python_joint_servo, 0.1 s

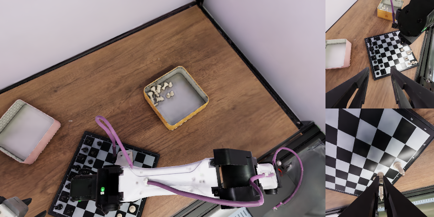R joints 62 127 106 -68 0 85, 200 75 57, 0 0 -100, -40 -92 0, 7. L joints 18 78 69 -76 42 81, 258 272 204, 27 -61 -75, -91 -42 1, 43. Camera 152 -9 750, 29 -19 -94, -52 -86 2
right.servo_j([1.084, 2.219, 1.846, -1.195, 0.002, 1.490])
right.gripper.move(0.007)
left.servo_j([0.320, 1.363, 1.203, -1.325, 0.732, 1.421])
left.gripper.move(0.043)

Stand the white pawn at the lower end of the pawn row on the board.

right.servo_j([1.086, 2.214, 1.796, -1.146, 0.005, 1.494])
right.gripper.move(0.002)
